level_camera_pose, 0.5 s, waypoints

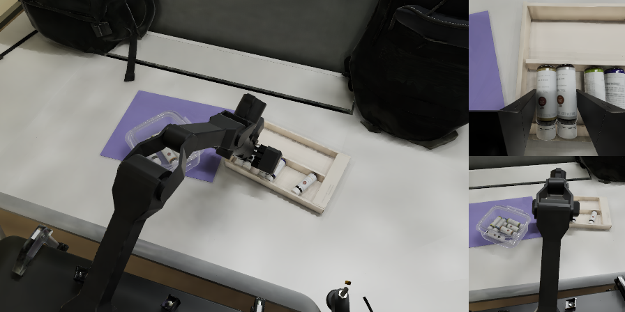R 36 817 598, 22 88 42, 87 1 -49, 45. Camera 851, 0 81 59, 100 0 0
R509704399522588542587501451045

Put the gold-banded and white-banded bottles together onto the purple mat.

R499693419530581550585501447042
